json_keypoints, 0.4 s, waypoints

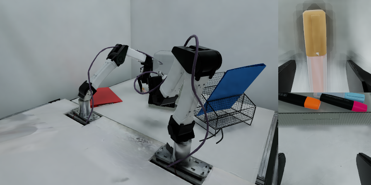R 233 -79 112, 92 29 -28, 30 -95 0, 83. L 511 256 17, 23 33 -92, 80 -61 -1, 58. Camera -548 -538 516, 72 58 -37, 63 -78 0
{"right": {"points": [123.5, -113.7, 145.2, 217.6, -29.4, 111.9, 249.1, -127.8, 112.3]}, "left": {"points": [482.9, 216.8, 127.1, 541.8, 232.4, 16.7, 480.0, 279.5, 17.7]}}

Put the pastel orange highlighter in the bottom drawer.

{"right": {"points": [123.6, -113.6, 145.3, 217.6, -29.2, 111.9, 249.2, -127.9, 112.2]}, "left": {"points": [482.8, 216.8, 127.0, 520.8, 248.5, 17.0, 501.2, 263.4, 17.3]}}
